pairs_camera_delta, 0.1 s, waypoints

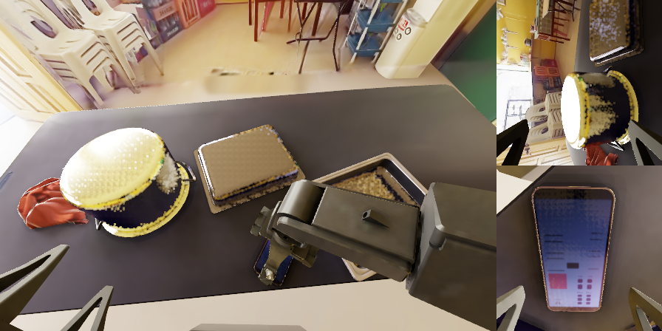R 84 187 480, 2 54 84, -86 -41 29, 98. L -213 143 248, 18 -55 82, 18 83 52, 94. Camera 564, -3 -55 -84

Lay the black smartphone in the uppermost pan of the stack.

R: position x=+2 y=+11 z=+8 rotation rx=-0.9 ry=+0.7 rz=+0.4 grip=+1 | L: position x=+0 y=+0 z=-1 rotation rx=-0.3 ry=-0.3 rz=-0.2 grip=+1
